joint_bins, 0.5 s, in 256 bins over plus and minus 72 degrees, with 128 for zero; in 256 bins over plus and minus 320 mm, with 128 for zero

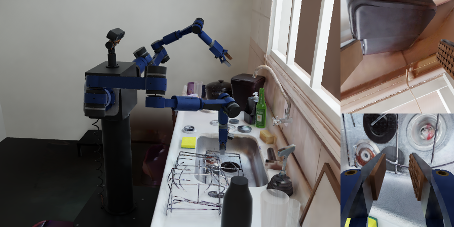R joints 0 58 -57 122 65 28, 556 -123 31, 2 39 -92, 8 -92 -38, 27. L joints -30 -13 -101 100 -76 -5, 570 614 324, 70 21 -68, 7 93 37, 74. Torso joints 0. Base. Camera 571 -1697 790, -16 92 -34, 98 18 0

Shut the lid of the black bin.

138 119 130 137 145 124 94 128 128 128 128 128 128 255 128 128 128 128
